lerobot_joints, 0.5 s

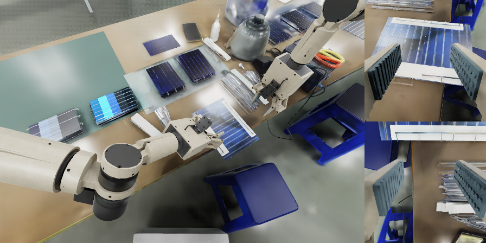R joints 43 89 131 29 -44 71 -102, 678 -268 95, 0 0 -100, 86 51 0, 49. L joints -39 103 18 -88 -38 48 -77, 593 -98 107, 48 -60 -64, -78 -63 0, 50. Base. Head 0 62. Camera 382 0 542, 47 0 -88, 0 -100 1
{"right_j1.pos": 42.7, "right_j2.pos": 88.8, "right_j3.pos": 130.6, "right_j4.pos": 29.4, "right_j5.pos": -43.9, "right_j6.pos": 70.6, "right_j7.pos": -102.1, "right_grip.pos": 65, "left_j1.pos": -39.4, "left_j2.pos": 102.8, "left_j3.pos": 17.6, "left_j4.pos": -87.7, "left_j5.pos": -38.1, "left_j6.pos": 48.1, "left_j7.pos": -77.1, "left_grip.pos": 66, "forward.pos": 0.0, "left.pos": 0.0, "turn_left.pos": 0.0, "pan.pos": 0.0, "tilt.pos": 62.0}

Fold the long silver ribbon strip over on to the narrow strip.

{"done": true}
